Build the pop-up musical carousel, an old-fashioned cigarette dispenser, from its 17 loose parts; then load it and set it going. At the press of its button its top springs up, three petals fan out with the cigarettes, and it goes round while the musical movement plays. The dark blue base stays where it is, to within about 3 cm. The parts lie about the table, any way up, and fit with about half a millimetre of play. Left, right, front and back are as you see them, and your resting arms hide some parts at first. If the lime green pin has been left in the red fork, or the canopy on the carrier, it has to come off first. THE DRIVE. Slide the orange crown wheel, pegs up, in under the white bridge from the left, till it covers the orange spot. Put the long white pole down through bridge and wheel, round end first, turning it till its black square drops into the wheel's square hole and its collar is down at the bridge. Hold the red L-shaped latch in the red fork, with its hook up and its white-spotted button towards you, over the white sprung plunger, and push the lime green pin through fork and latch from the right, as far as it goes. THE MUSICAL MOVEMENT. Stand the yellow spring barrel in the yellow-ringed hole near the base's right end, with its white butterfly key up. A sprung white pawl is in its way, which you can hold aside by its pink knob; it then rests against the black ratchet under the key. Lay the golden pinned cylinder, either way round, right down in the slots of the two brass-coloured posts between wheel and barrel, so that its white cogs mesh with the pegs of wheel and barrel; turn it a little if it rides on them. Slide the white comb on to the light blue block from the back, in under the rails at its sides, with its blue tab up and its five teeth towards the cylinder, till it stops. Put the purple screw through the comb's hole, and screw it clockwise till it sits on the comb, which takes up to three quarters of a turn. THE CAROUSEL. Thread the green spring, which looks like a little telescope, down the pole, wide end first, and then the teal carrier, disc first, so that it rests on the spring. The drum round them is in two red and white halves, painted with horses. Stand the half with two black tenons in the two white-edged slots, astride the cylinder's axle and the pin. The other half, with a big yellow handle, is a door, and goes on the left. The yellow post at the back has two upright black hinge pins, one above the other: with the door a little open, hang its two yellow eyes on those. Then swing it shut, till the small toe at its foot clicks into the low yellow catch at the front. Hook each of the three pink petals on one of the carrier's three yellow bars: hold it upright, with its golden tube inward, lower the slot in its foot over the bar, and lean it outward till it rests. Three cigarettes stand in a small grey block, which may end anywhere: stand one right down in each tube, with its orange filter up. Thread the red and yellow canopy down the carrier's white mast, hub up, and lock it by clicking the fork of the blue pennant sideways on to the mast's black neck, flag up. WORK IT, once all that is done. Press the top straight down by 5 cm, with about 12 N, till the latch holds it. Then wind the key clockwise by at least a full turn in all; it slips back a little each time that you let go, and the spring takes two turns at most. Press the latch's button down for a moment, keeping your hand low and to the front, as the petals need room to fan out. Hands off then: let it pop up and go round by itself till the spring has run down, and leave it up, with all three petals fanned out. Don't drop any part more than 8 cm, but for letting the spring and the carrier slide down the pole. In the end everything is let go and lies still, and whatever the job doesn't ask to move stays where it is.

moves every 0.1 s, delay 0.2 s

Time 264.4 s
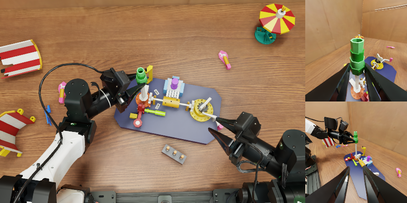C571 R540658289429530563565497576030 L494669324582515555554508416032

L500509501496500499490
L500509501496500500490
L500509502495500500490
L500507501496500500490
